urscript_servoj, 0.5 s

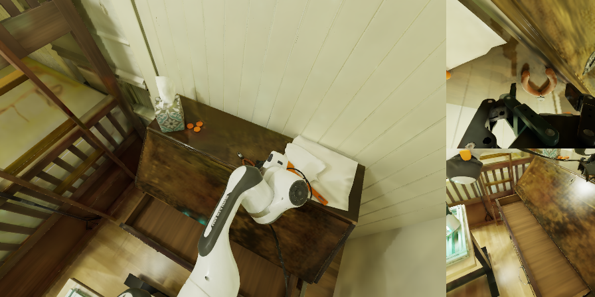R joints -54 66 58 -51 -13 116 -70, 799 -271 269, 45 46 -77, -72 70 -1, 75. Camera 425 -304 1021, 47 20 -86, 39 -92 0
servoj([-0.9467, 1.1558, 1.0128, -0.8948, -0.2280, 2.0326, -1.2174])
rq_move(38)

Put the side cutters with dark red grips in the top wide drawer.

servoj([-0.9445, 1.1625, 1.0077, -0.8946, -0.2252, 2.0490, -1.2226])
